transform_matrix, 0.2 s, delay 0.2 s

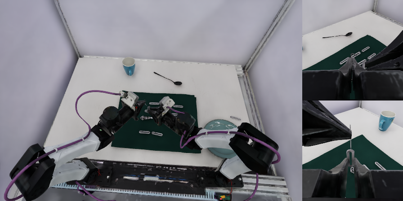R 274 27 178, 65 76 -2, 76 -65 0, 12. L 289 64 220, 77 -64 -2, -64 -77 0, 1. Camera -162 28 930, 55 0 -84, 1 -100 1
right matrix: 0.012 0.763 0.646 0.274 0.019 -0.646 0.763 0.027 1.000 0.003 -0.022 0.178; gripper: 0.012
left matrix: 0.015 -0.636 0.772 0.289 -0.014 -0.772 -0.635 0.064 1.000 -0.001 -0.020 0.220; gripper: 0.001

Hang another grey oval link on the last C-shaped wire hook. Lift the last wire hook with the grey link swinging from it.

right matrix: 0.013 0.764 0.645 0.273 0.028 -0.645 0.764 0.027 1.000 0.008 -0.030 0.177; gripper: 0.005
left matrix: 0.016 -0.635 0.772 0.289 -0.015 -0.772 -0.635 0.064 1.000 -0.001 -0.022 0.220; gripper: 0.000
